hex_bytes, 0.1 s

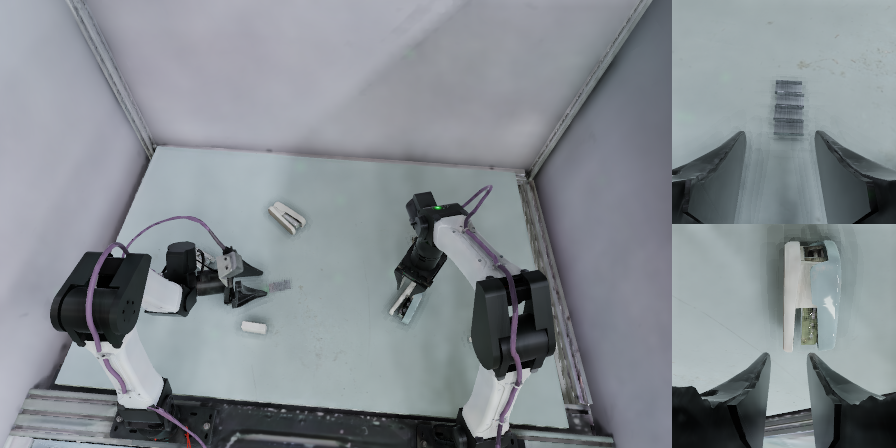R 186 866 387, -1 100 1, 80 2 -60, 28. L -162 905 413, 94 23 26, 27 0 -96, 50. Camera 938, 2 84 54, 100 -2 0

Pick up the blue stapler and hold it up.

800800800800800800B168008008007FA7FF80B6DA
